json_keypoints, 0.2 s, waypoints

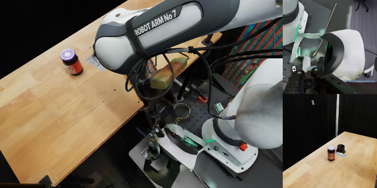R 125 198 241, -77 6 -63, -23 90 37, 88. Camera 61 362 770, 34 -29 -89, -65 -76 0
{"arm": {"points": [218.4, 191.0, 316.8, 137.9, 149.9, 221.3, 113.0, 246.6, 261.3]}}

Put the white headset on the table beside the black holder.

{"arm": {"points": [209.5, 193.9, 319.9, 130.3, 157.0, 221.7, 104.9, 251.7, 265.1]}}
